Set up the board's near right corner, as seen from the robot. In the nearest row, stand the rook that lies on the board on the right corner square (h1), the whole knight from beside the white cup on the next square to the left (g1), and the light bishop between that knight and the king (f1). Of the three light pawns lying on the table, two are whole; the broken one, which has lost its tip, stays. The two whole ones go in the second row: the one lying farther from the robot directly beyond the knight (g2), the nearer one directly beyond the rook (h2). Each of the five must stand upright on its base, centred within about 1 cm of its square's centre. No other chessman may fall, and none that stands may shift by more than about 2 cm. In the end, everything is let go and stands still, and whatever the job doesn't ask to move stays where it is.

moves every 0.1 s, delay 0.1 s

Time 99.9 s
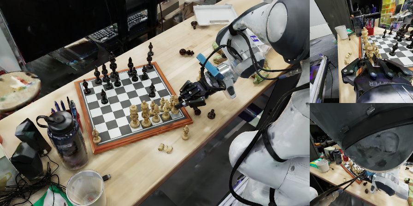C548 R519686414414535463466516593024e581571360

hold
hold
hold
hold
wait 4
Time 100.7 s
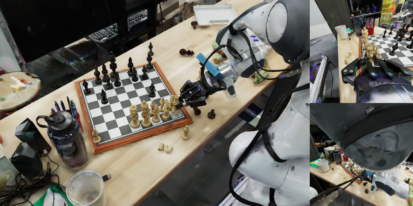C548 R519686414415536463466515593024e581571360

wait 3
R500503499
R500506499502500501490
R500507499
R499509500503500502490
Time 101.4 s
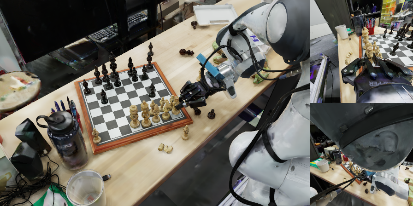C548 R520687413415536463466516593024e581571359

R499510501503500502490
R499511502503500502490
R498509502503500502490
R497507503502500503490
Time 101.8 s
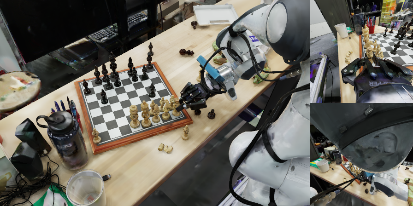C548 R520688413415538463466515593024e581571359

R497506503502500503490
R497505503502500503490
R497505503502500503490
R497504503502500503490
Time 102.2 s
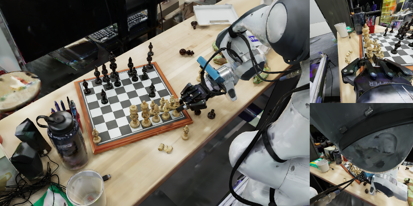C548 R520689413415538463466514593024e581571360

R497504503
R497502504
R497500504
R498499504
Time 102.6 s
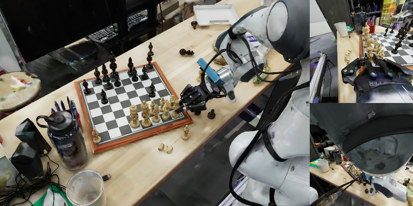C548 R520690413414536463466512593024e582571361

R499498504
R499498503
R500498502
hold
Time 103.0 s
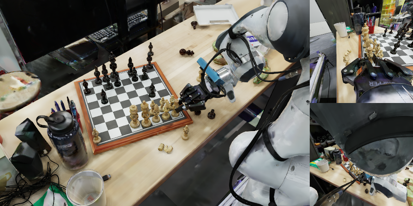C548 R519690414414536464466512593024e582572362

hold
hold
hold
R500500499499500500514
R500500499499500500508
